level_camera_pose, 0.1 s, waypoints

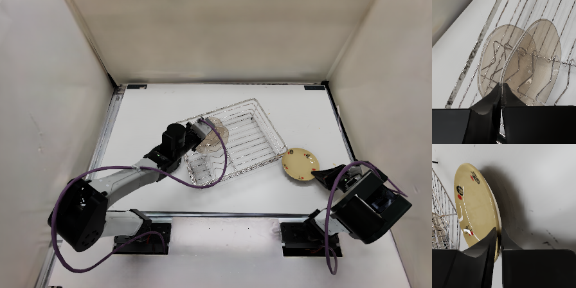R 402 822 345, -23 58 78, 47 77 -43, 4. L -73 694 467, 52 33 79, 68 39 -62, 3. Camera 855, -1 86 51, 100 1 0
R600705336477558578547577457004 L482673367552533579568539438003

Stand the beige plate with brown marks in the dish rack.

R602700336478557579549577458000 L481676366550534580570537440000
